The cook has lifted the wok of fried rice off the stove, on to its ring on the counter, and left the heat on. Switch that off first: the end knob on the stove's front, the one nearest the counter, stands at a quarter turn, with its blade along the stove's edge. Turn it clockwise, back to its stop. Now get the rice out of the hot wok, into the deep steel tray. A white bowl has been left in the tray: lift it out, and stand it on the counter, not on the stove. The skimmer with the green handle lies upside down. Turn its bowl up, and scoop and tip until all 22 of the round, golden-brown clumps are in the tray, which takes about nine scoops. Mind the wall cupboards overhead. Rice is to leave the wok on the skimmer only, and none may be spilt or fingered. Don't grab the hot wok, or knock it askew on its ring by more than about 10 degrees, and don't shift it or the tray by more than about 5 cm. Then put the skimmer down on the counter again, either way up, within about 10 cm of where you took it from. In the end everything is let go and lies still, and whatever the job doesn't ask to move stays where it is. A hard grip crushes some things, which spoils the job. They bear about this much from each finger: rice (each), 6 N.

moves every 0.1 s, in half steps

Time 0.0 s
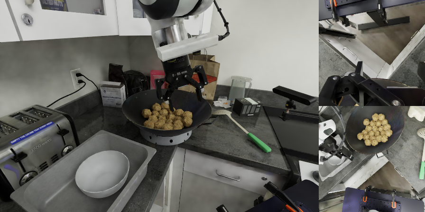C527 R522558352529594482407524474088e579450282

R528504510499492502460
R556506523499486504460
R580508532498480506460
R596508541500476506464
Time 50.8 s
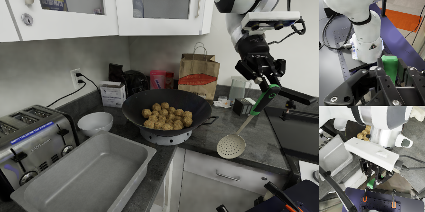C527 R571537342503552414400502498028e585452298

R403426496460516507490
R391416503460520507490
R381408508460524509490
R371398514461526511490
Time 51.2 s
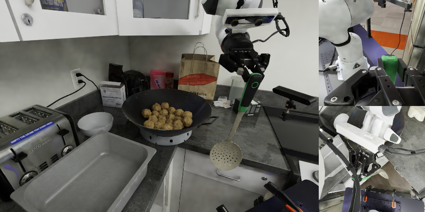C527 R556529342493534406400503508028e579454306

R368394517463526512490
R367392519467526513490
R368392517471526512490
R381400515475522513490
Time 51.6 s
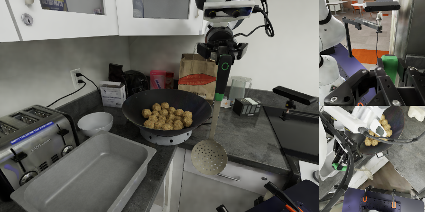C527 R537519344479519404403503522028e574457312

R392406512480520513490
R406412508481516513490
R410418507483516514490
R408422506483514514490
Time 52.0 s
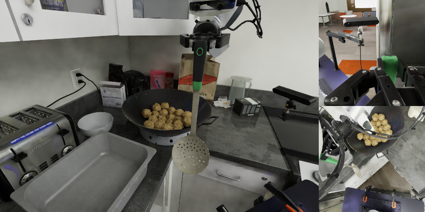C527 R523512345469511405405503531028e572458313

R410426507485514514490
R406432508485514514490
R403438511488514513490
R403446511488514513490
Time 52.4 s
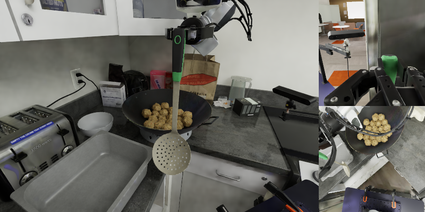C527 R510506346463503407407504537028e570459313

R399454512490514514490
R396460513490514514490
R398464514490514514490
R400474514489514516490
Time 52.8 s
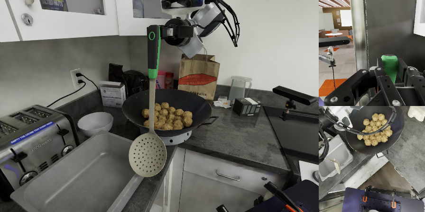C527 R495505347458496409409504542028e566460315

R399482516489514516490
R404488515490514514490
R408500514490514514490
R411508513492512514490
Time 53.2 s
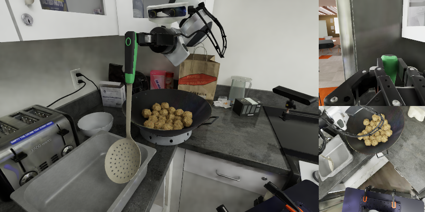C527 R482509347453489412412504547028e562463317

R419510513492512514490
R423520513494512515490
R430530513495512515490
R440528512497512516490
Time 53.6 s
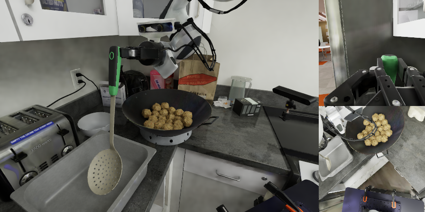C527 R473518348450485415414506550028e556468321

R445536511499512516490
R449542510500512515490
R455532510500510515490
R458538508502510515490
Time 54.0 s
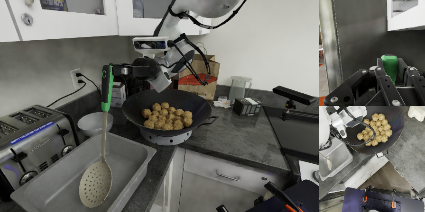C527 R467529347447482417415506553028e552472324

R462536510502510515490
R464534510502512513490
R469514512502510513490
R474506511504510514490
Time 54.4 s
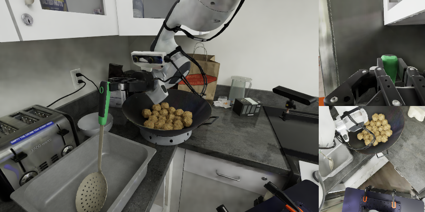C527 R464539347445481418416506555028e549477327

R476498512504508514490
R476496512505508512490
R476492512505508512490
R476490512505508512490
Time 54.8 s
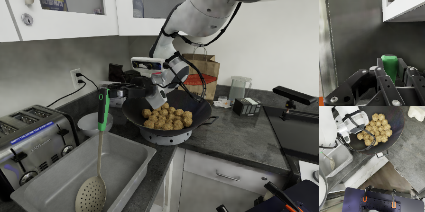C527 R463543346445481419417506555028e547479328

R478488512504508514490
R478488512505508512490
R478492512505508512490
R480496513505508512490
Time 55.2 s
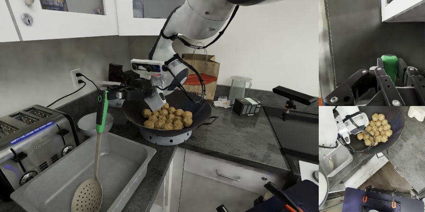C527 R462545346444480419417505556028e547480328

R480494511505508512490
R482490511505508510490
R484486512505506510490
R483482514507506511490
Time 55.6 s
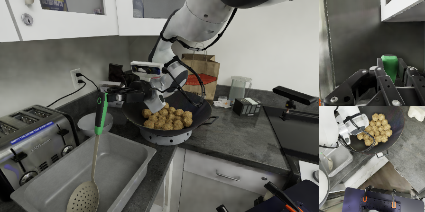C527 R462546346444479420417505556028e546480329

R483482514507506511490
R484480512507506511490
R486480511506506508490
R489482507502504507490
